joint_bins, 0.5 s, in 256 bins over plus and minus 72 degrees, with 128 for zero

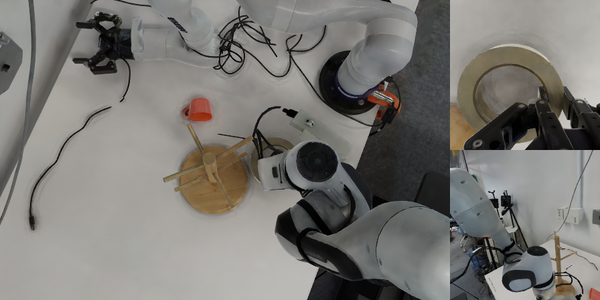R joints -1 29 -14 -134 16 164 -106, 487 -168 41, 2 -5 -100, -98 22 -3, 21. Camera 573 24 1252, 6 -15 -99, -92 -40 0

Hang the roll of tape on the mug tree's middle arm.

197 109 60 110 46 134 186 0
